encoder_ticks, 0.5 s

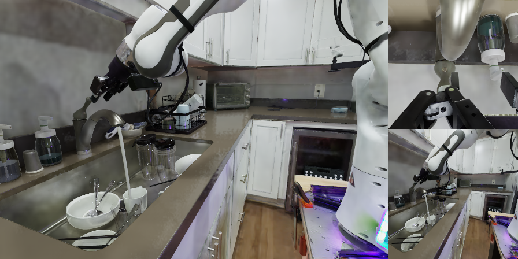R joints 3 19 -2 -115 -3 182 4, 774 18 228, 74 1 -67, -2 100 -1, 52. Camera 239 534 278, 35 -91 -23, -93 -36 0
2082,2261,2023,743,2011,4115,2092,52

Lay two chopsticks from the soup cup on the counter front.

2142,2192,2021,703,1974,3955,2087,52
